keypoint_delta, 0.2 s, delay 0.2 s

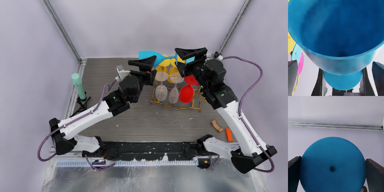R 140 511 484, -33 6 94, 13 99 -2, 75. L 26 532 457, 31 1 95, -8 -100 4, 87. Camera 973, -3 87 49, 100 3 0

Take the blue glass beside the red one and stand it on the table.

R500500499502512500498485501 L501497519498495498501495503
